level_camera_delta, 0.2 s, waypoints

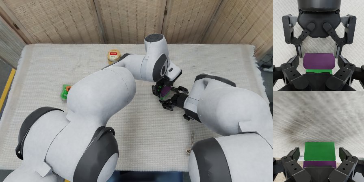R 150 844 338, -57 62 54, -69 0 -73, 85. L 142 805 347, 25 94 -24, -68 0 -73, 85. Camera 866, -1 92 39, 100 1 0

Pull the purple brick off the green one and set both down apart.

R500499498500500500500 L500500500
